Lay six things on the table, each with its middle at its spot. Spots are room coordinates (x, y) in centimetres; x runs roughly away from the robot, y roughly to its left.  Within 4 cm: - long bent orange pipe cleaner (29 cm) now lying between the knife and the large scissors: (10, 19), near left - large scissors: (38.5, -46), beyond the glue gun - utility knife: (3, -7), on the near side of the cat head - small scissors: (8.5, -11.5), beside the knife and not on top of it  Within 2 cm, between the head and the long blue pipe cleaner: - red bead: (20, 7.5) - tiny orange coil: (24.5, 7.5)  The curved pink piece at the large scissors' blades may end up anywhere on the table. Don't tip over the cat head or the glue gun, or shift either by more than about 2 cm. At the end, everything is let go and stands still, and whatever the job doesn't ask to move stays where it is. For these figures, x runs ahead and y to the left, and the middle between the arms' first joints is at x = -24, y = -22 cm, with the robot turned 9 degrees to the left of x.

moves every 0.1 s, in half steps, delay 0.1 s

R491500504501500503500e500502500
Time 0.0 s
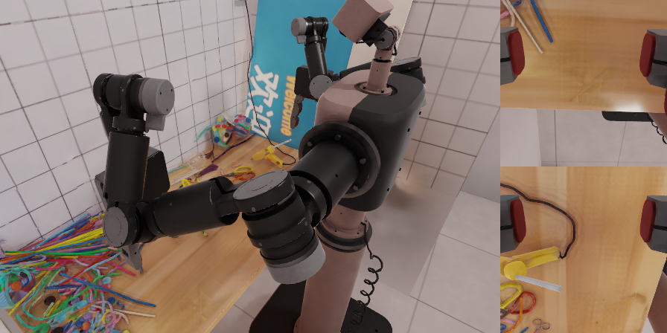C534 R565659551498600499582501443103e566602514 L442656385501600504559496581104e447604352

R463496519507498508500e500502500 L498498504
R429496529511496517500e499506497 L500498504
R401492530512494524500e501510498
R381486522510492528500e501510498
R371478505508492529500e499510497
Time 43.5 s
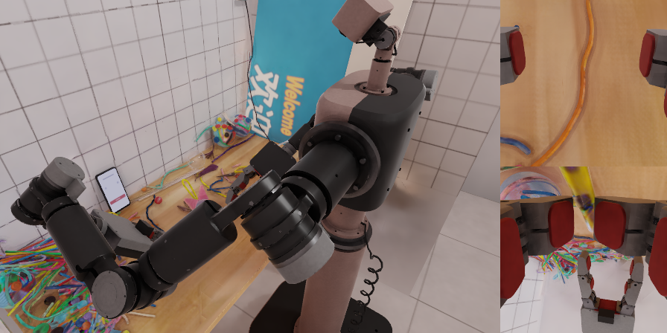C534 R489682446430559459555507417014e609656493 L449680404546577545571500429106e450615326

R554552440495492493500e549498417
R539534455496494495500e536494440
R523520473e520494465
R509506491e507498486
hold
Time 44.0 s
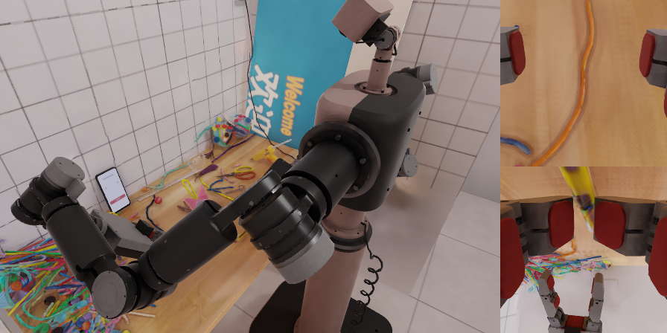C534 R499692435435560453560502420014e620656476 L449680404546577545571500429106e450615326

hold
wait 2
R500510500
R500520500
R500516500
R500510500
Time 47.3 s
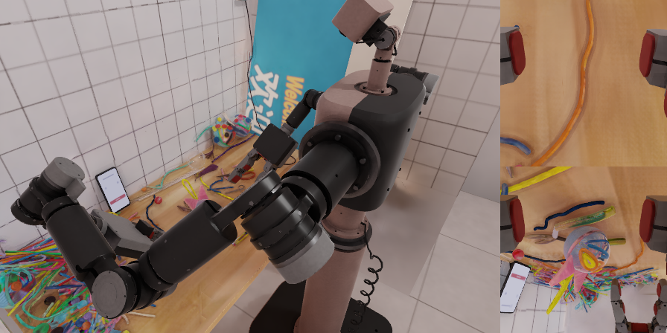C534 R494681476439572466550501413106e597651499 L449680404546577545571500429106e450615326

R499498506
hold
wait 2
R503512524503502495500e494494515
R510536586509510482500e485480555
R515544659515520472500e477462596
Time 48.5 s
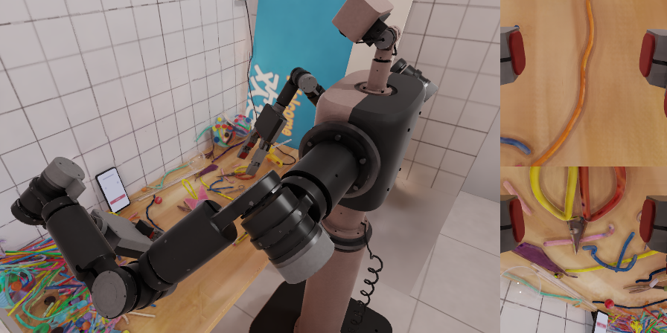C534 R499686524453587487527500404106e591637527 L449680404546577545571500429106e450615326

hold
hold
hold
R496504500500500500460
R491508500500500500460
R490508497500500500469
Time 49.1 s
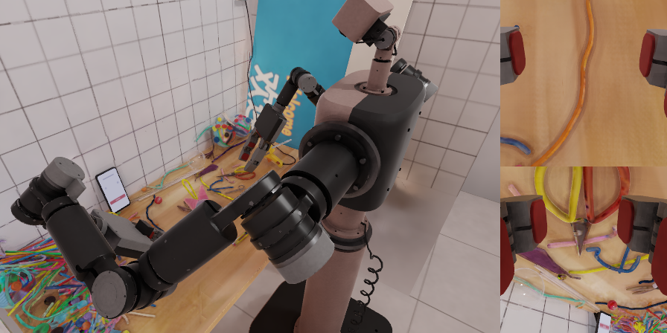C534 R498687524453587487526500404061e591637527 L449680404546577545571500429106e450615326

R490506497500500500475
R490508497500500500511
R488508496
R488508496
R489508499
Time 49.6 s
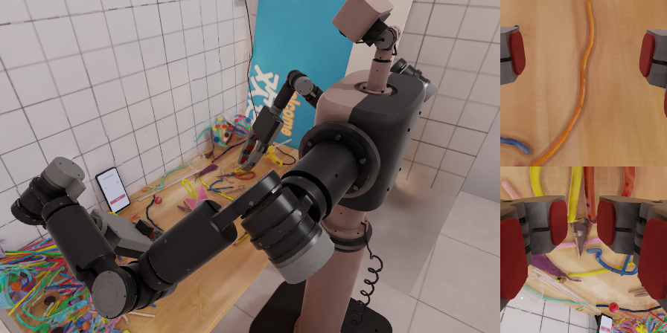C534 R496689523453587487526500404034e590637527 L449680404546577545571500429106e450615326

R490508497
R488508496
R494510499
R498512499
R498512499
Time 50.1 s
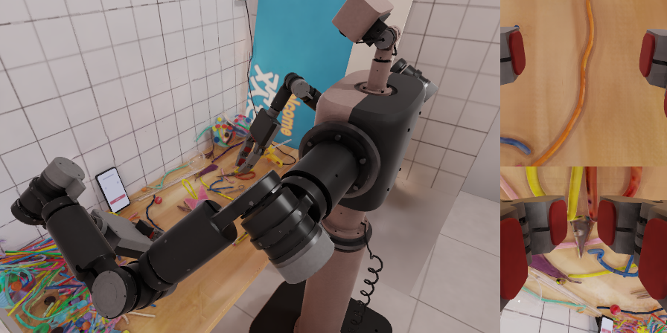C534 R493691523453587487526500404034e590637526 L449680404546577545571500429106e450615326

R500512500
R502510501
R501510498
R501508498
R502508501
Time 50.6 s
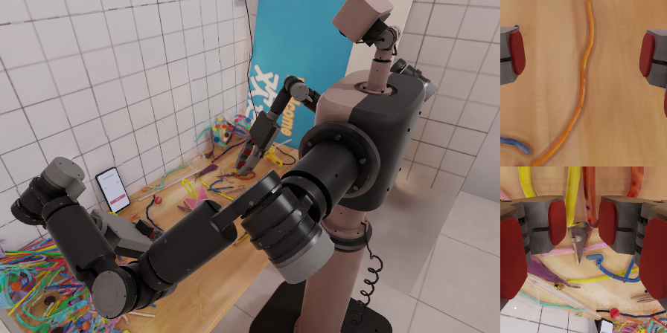C534 R493694522453587486527499404035e591638525 L449680404546577545571500429106e450615326

R500508500
R500504500
R502502501
R504502502
R504502502
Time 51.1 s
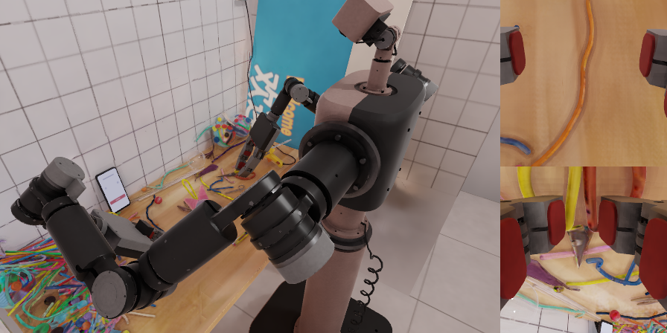C534 R493695522453587486527499404035e591639525 L449680404546577545571500429106e450615326

R504504500
R504504500
R505502503
R505504503
R504504500
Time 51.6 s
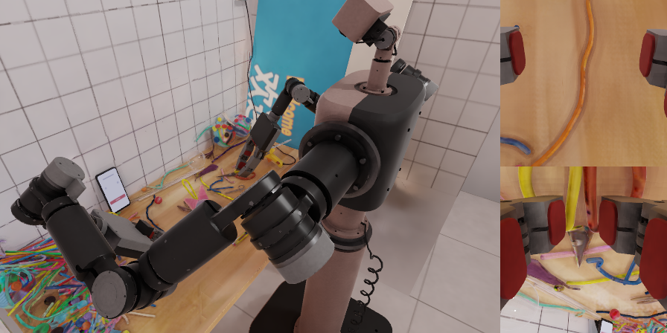C534 R494695522452587486527500404035e592639525 L449680404546577545571500429106e450615326

R506504501
R508504502
R505504503
R506506501
R506504501
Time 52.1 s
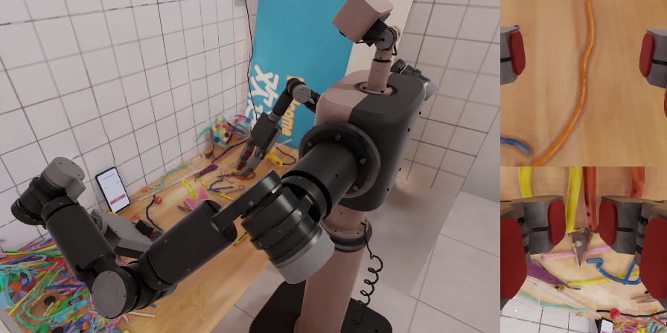C534 R494695522451586486526499403035e593640525 L449680404546577545571500429106e450615326

R504504502
R502504501
R503502499
R500500500
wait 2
R502500501
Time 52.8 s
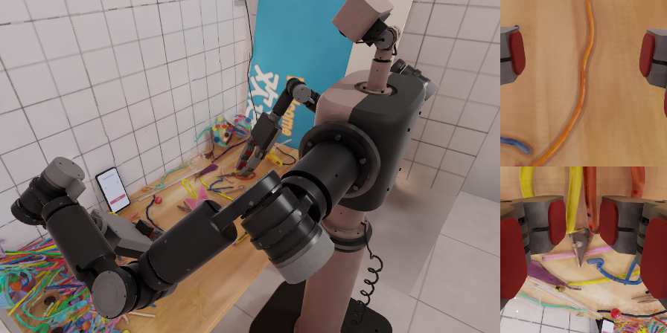C534 R494695523452586486526499403035e593640525 L449680404546577545571500429106e450615326

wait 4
R502502501500500500489
R500504500500500500489
R500504500500500500493
R500502500500500500491
R500502500
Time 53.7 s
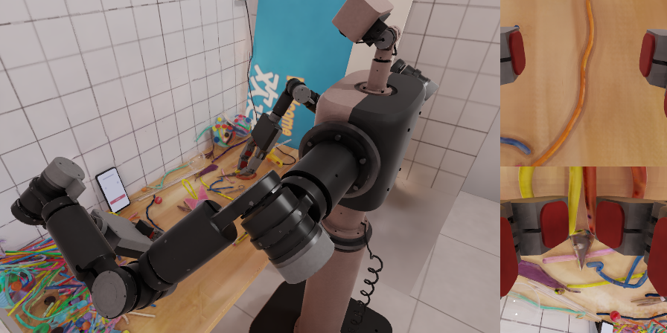C534 R495696523452587486526499403012e593640525 L449680404546577545571500429106e450615326

R498500499500500500505
hold
R500500500
R500496500
R500492500
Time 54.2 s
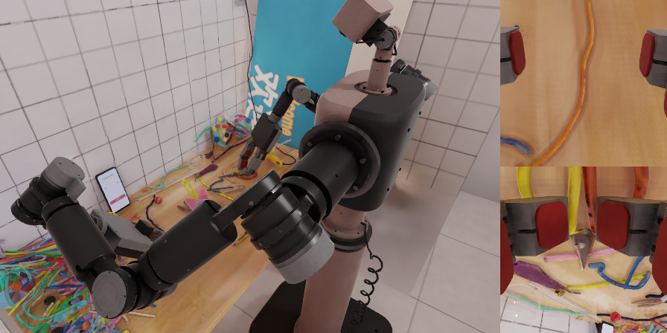C534 R495696523453587487526499403013e593640525 L449680404546577545571500429106e450615326

R500484500
R500476500
R498460499
R496448498
R496446500
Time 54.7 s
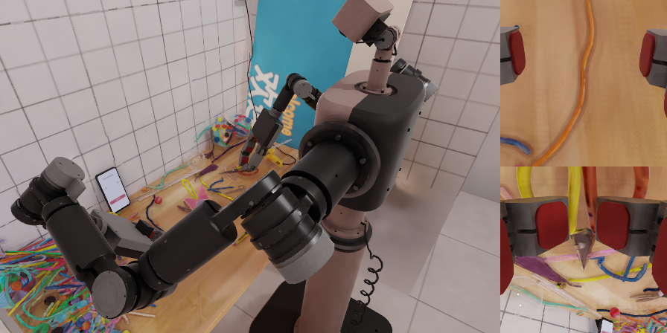C534 R496690523453588487526500403013e591637526 L449680404546577545571500429106e450615326

R497450501
R497470501
R497492501
hold
hold
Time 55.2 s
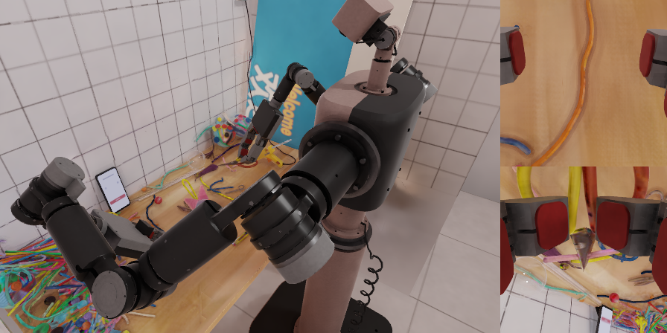C534 R495682524453587487526500404013e587633528 L449680404546577545571500429106e450615326

R500492518500506500500e496498498
R501476568500526500500e488490494
R511460618501548498500e475480487
R534454639498564495500e465470480
R562460629489570490500e461464475
R581474596483570489500e462462474
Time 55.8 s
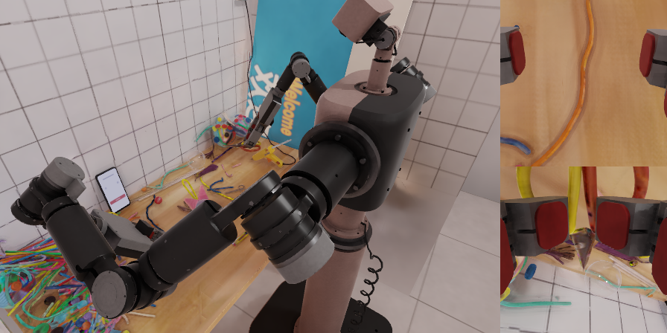C534 R502674549455589505486498401012e582629524 L449680404546577545571500429106e450615326

R586486556481562488500e467468472
R574496522481548488500e473472477
R548500502488528494500e485482485
R515500497496508498500e494494495
hold
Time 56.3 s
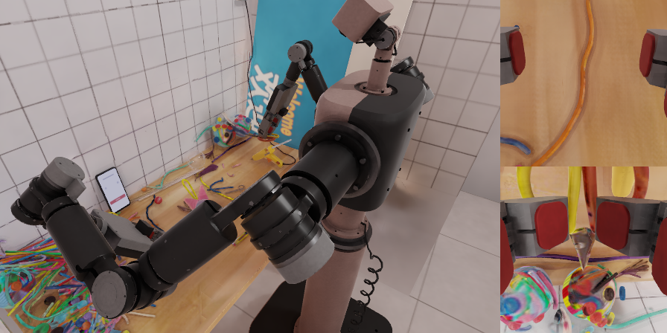C534 R520672560467594509445489417012e575622519 L449680404546577545571500429106e450615326

hold
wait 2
R494508512502500501500e508508506
R485532537511496506500e528536515
R478558556518488509500e555566520
R474576550522482509500e576578523
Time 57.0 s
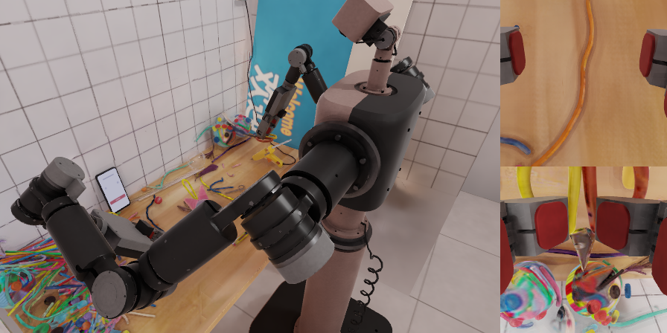C534 R517676565463592513447491416012e579627520 L449680404546577545571500429106e450615326

R476580528520480508500e585576519
R486574502512478506500e577560513
R495550493507484504500e553536507
R503522495e521514502
R503504499
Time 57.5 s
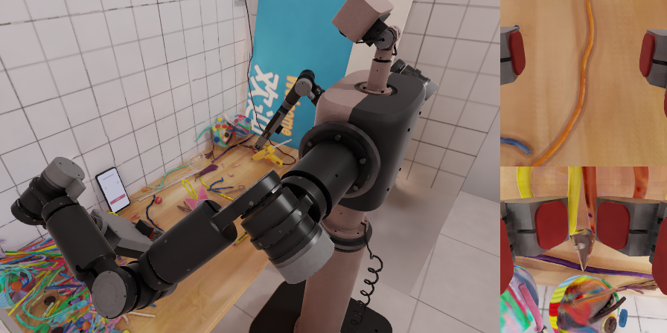C534 R512693569455587518462500407012e596642524 L449680404546577545571500429106e450615326

hold
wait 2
R500508500
R500516500
R500512500
R500506500
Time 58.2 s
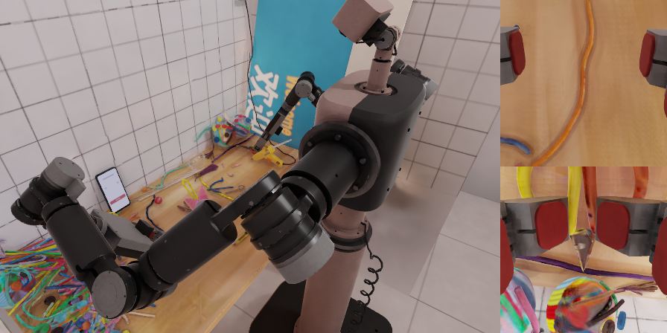C534 R512695569454587518463499407012e597643524 L449680404546577545571500429106e450615326

R500502500500500500525
R500500500500500500525
R500498500500500500507
R500496500
R500484500
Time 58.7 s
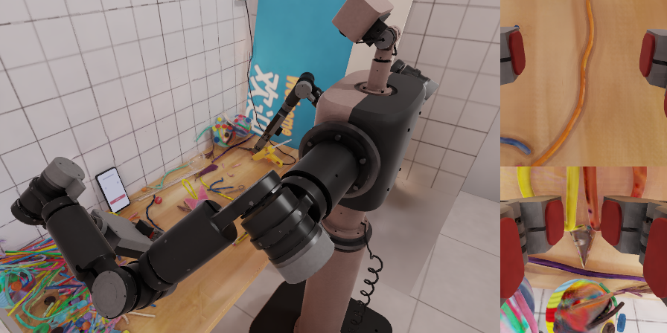C534 R512695569454587518463499407034e597642524 L449680404546577545571500429106e450615326

R500474500
R497456501
R500442500
R497432501500500500540
R496428500500500500540
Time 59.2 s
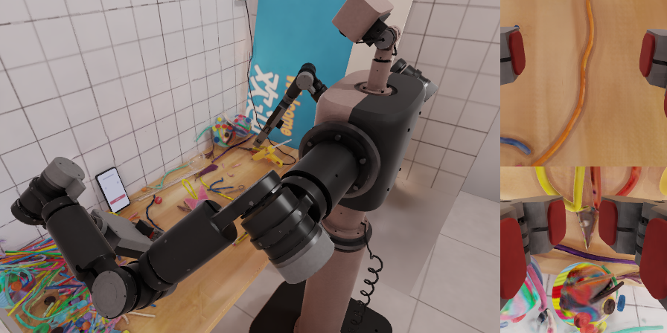C534 R513684570455588518463500407048e593638527 L449680404546577545571500429106e450615326

R495436502501500503540
R496452503501500503532
R497474501500500500513
R498492499
hold
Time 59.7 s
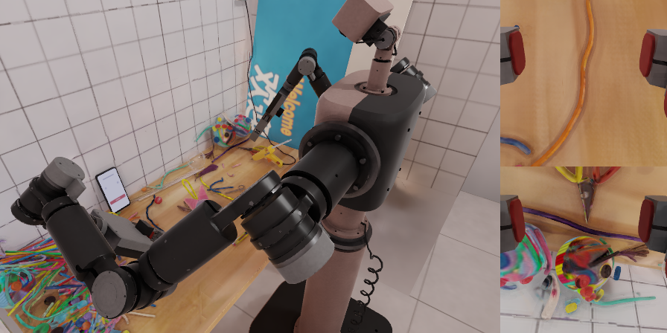C534 R512672570455587519463501407106e587631530 L449680404546577545571500429106e450615326

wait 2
L498502517503496499500e501504503
L485502560511486497500e503514511
L468504605519474490500e507524522
L453506631525464486500e513532527
L440510638526458484500e518540527
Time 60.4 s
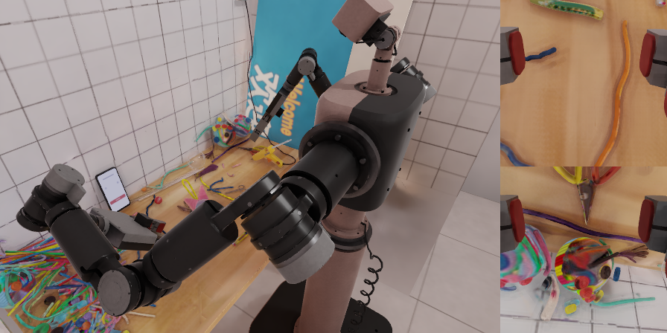C534 R512673570455587518463500407106e587631530 L444680420542569559580503440106e451618329

L432514627523456485500e519540528
L432518605519458485500e521538524
L442518573514468487500e516528522
L466514539508482493500e511516514
L488506514504492497500e506510501
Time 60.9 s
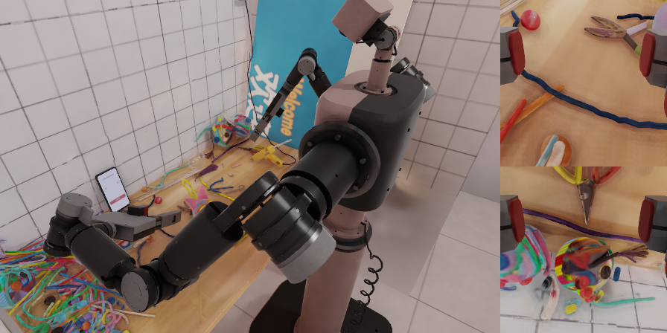C534 R512673570455587518463500407106e587631530 L427685448524552582596499473106e455627336

hold
hold
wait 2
L496500512502498501500e502504505
L486500545507490499500e508512520
L473498583515482497500e515520537
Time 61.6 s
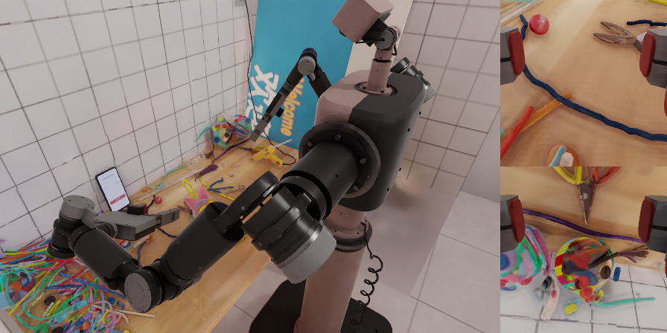C534 R512673570455587518463500407106e587631530 L425685452520550584597500477106e457629338

L463498607520476497500e522522554
L460500617520472497500e529526562
L468508614517472493500e534524565
L474510606515472492500e536520566
L486512587513476493500e537518555
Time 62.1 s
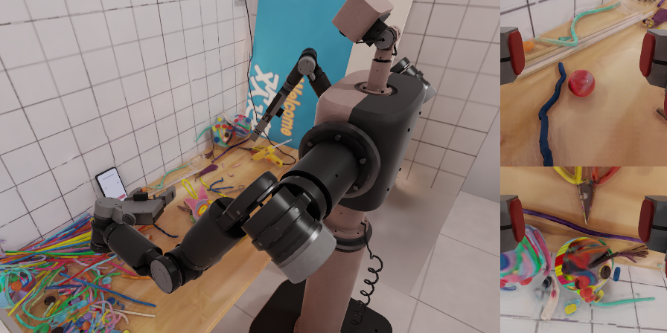C534 R512673570455587518463500407106e587631530 L415686480500535594600497501106e464635351

L492510563509480496500e532512543
L495506536504488497500e519508524
L503504513e503500511
hold
hold
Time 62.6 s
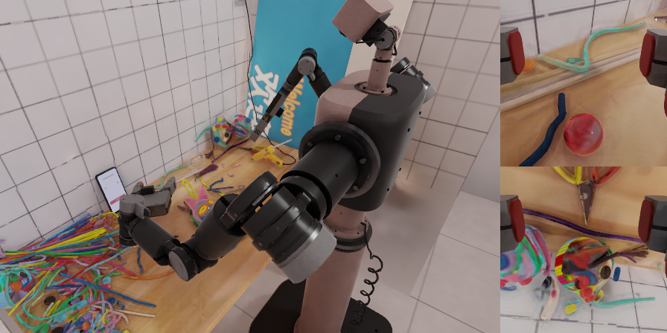C534 R512673570455587518463500407106e587631530 L413688492489530595599495513106e470637359

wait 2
L500502509500498500500
L501502516500494500500
L501502516500494500500
L502500510
L503502508500498500500
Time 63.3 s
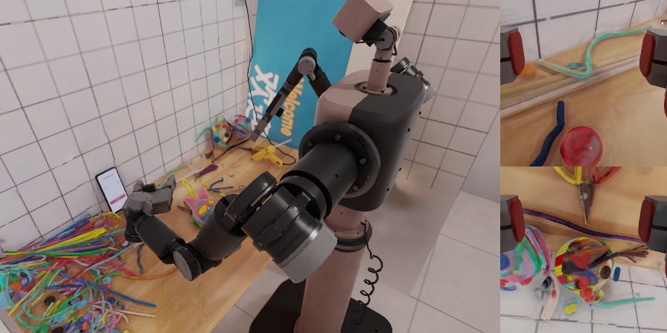C534 R512673570455587518463500407106e587631530 L412688494485530594598495517106e472639361

L501502512500496500500
L503502513501496498500
L502502510500496500500
L501502507
L503504504
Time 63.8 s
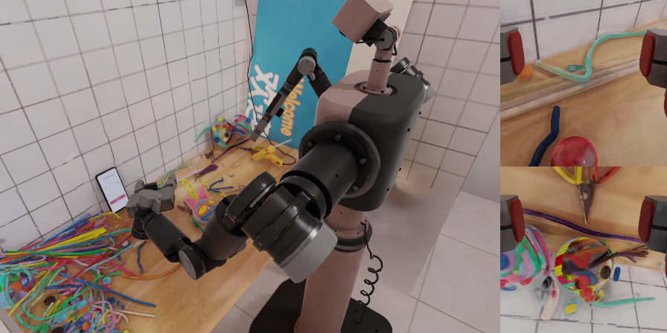C534 R512673570455587518463500407106e587631530 L412688497482530594598495520106e474640362

L500506500
L500508500
L499506502
L499504502
L500504500
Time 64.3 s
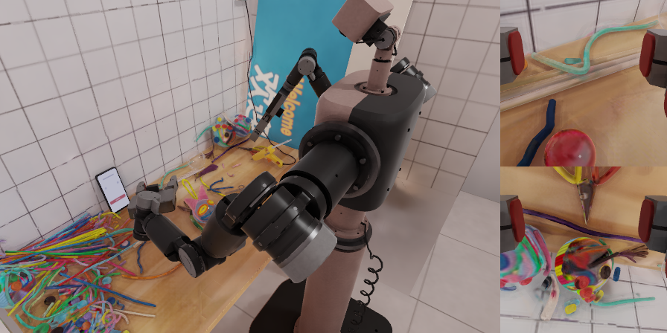C534 R512673570455587518463500407106e587631530 L413691497482530594598495520106e473639363

L500504500
L500504500
L500504500
L500504500
L500504500
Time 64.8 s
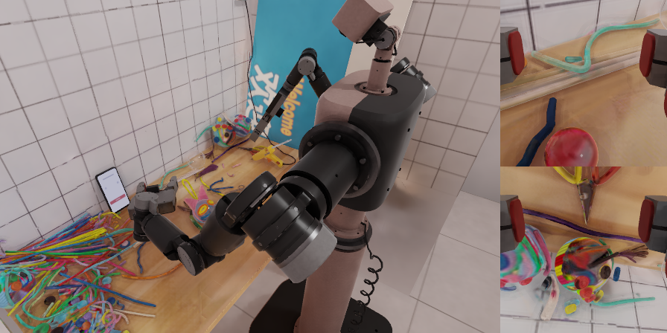C534 R512673570455587518463500407106e587631530 L413691497482530594598496520106e473638364

L500504500
hold
L498504499
L499504497
L501502498
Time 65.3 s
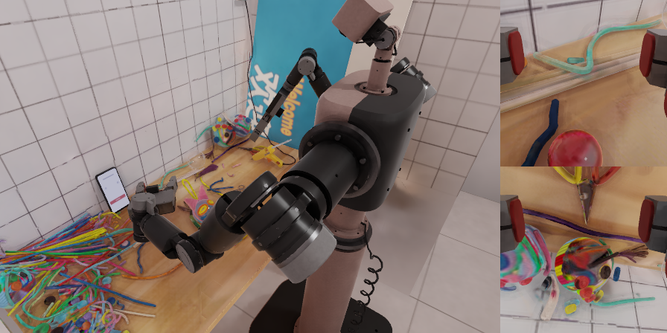C534 R512673570455587518463500407106e587631530 L412691497482529594598496520106e472637364

L501506498
hold
hold
hold
hold
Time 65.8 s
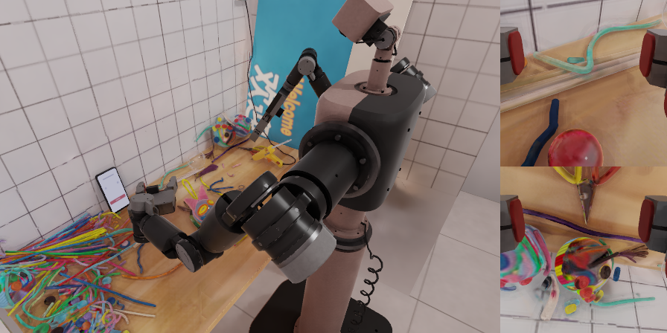C534 R512673570455587518463500407106e587631530 L412692497482529594598496520106e472637364

hold
L504500497
L509498496501502498500
L510498494501504498500
L508500493501504498500
L507500495500504500500
L507500495500504500500
